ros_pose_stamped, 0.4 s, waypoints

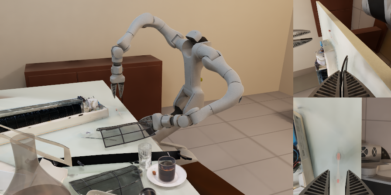R 516 -155 128, 0 -11 -99, -100 -2 0, 35. L 450 182 56, 55 -79 -29, 0 34 -94, 5. Camera 963 1684 803, -32 -88 -34, -94 34 0
right_pose: {position: {x: 0.5164, y: -0.1550, z: 0.1283}, orientation: {x: 0.713, y: -0.699, z: 0.038, w: 0.038}}
right_gripper: {position: 0.0351}
left_pose: {position: {x: 0.4498, y: 0.1824, z: 0.0555}, orientation: {x: -0.166, y: 0.785, z: -0.550, w: 0.233}}
left_gripper: {position: 0.0050}

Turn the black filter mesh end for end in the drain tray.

right_pose: {position: {x: 0.5164, y: -0.1552, z: 0.1282}, orientation: {x: 0.713, y: -0.699, z: 0.038, w: 0.038}}
right_gripper: {position: 0.0363}
left_pose: {position: {x: 0.4803, y: 0.1405, z: 0.0501}, orientation: {x: -0.342, y: 0.721, z: -0.492, w: 0.349}}
left_gripper: {position: 0.0000}
